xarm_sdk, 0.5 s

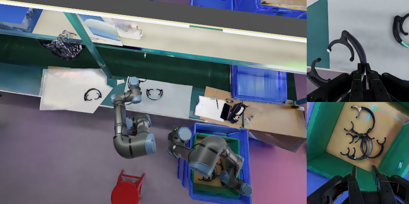R -313 -657 66, 0 0 -100, 48 -88 0, 34. L 286 241 151, -5 9 -99, 10 -99 -9, 11. Camera -108 0 1429, 27 4 -96, 16 -99 0
right.set_servo_cartesian([-312.9, -657.1, 65.6, 180.0, 0.3, 28.4])
right.set_gripper_position(334)
left.set_servo_cartesian([285.5, 240.6, 151.0, -174.6, 2.2, 5.7])
left.set_gripper_position(111)

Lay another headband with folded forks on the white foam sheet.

right.set_servo_cartesian([-312.9, -656.8, 65.5, 180.1, 0.2, 28.4])
right.set_gripper_position(332)
left.set_servo_cartesian([269.4, 402.3, 154.1, -172.0, 3.6, 5.9])
left.set_gripper_position(0)
